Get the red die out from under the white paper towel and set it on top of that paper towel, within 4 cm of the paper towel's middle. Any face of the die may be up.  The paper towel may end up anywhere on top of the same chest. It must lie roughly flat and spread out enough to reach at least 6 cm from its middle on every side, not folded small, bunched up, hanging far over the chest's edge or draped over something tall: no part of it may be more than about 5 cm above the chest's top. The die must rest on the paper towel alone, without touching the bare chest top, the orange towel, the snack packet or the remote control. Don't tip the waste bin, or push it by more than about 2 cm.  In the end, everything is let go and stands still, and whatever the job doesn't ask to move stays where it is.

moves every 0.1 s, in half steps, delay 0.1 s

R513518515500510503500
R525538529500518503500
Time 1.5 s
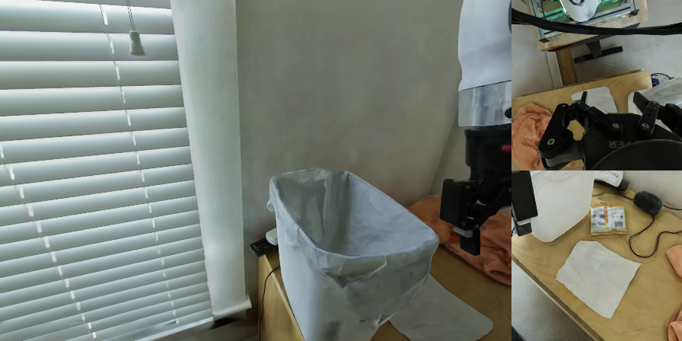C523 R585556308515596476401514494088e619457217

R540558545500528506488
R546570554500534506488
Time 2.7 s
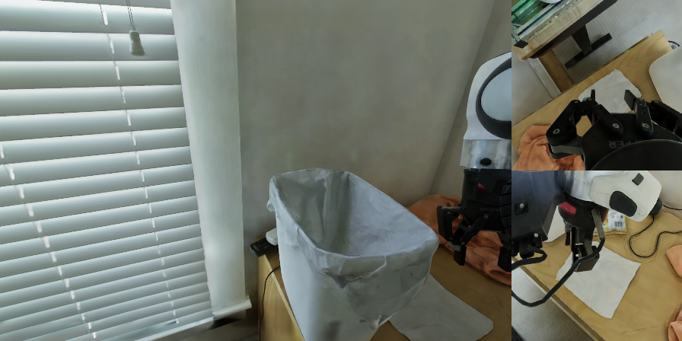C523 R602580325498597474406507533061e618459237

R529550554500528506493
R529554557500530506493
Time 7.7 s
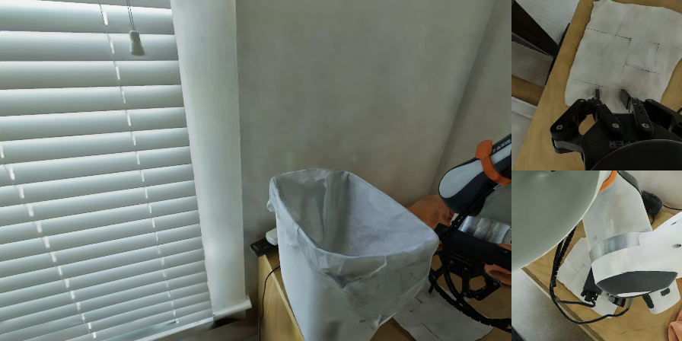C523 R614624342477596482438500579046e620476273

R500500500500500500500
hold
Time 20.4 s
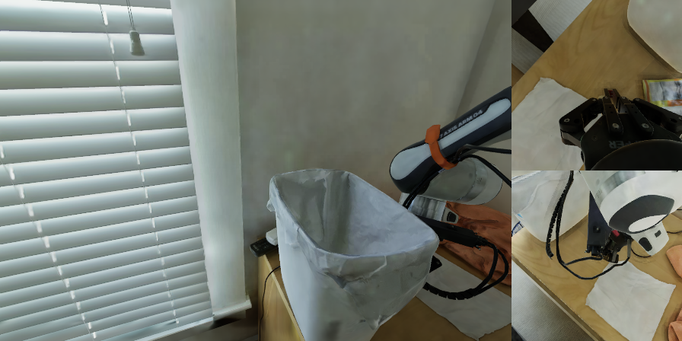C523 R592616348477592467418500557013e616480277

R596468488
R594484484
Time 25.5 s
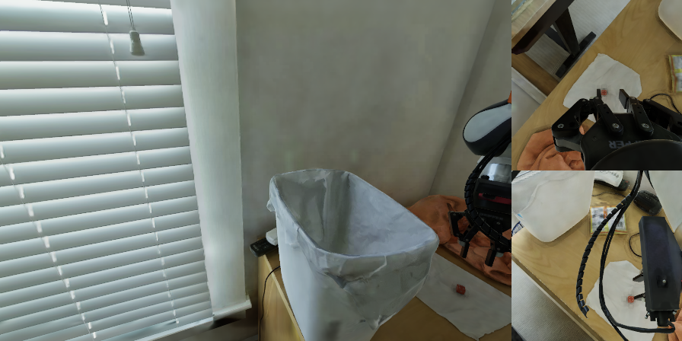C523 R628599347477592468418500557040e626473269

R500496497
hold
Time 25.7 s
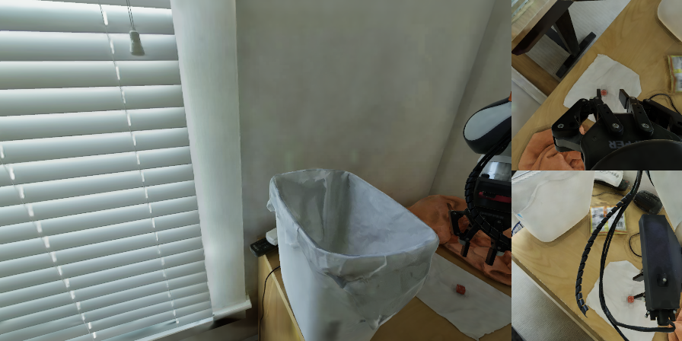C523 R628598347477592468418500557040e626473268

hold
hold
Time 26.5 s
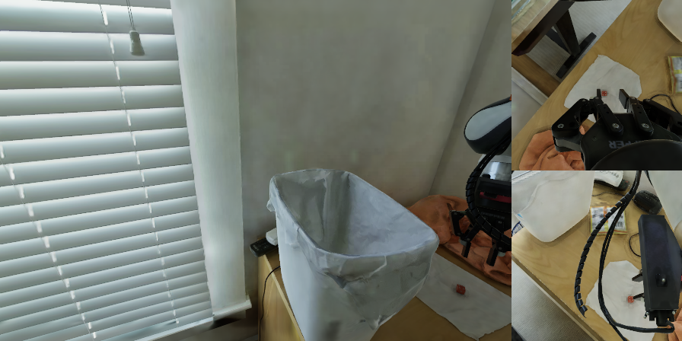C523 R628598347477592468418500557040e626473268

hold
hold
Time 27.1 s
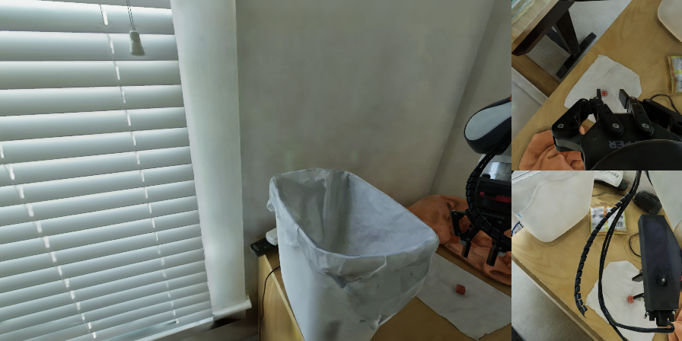C523 R628598347477592468418500557040e626473268

done
